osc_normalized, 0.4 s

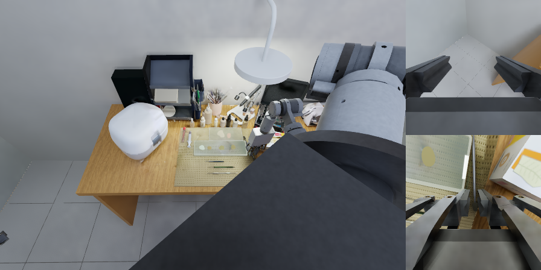R 341 -589 30, 8 -5 -100, -48 -88 0, 14. L 694 469 83, 73 -1 -68, 1 -100 2, 74. Base. Head -40 52. Camera 94 -39 873, 47 -40 -79, -65 -76 0

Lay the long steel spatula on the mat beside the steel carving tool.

[-0.001, -0.018, -0.016, -0.002, 0.004, -0.007, 0.55, 0.000, 0.000, 0.000, 0.000, 0.000, 0.000, -1.00, 0.000, 0.000, 0.000, 0.000, 0.000]
